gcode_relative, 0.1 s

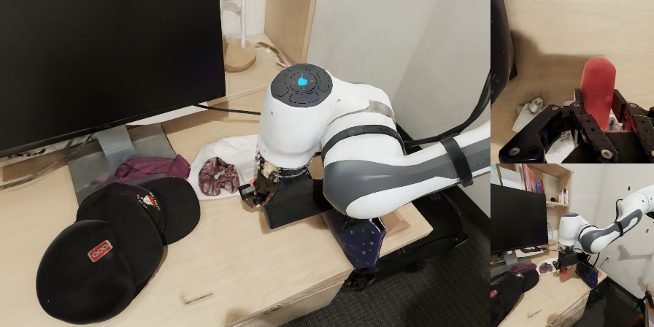R 595 157 80, 13 -4 -99, 22 97 -1, 38. Camera 316 398 686, 51 -33 -79, -54 -84 0

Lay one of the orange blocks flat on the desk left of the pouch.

G91 G1 X-14.8 Y9.2 Z-9.1 A0.0 B-0.3 C1.6 S25.8
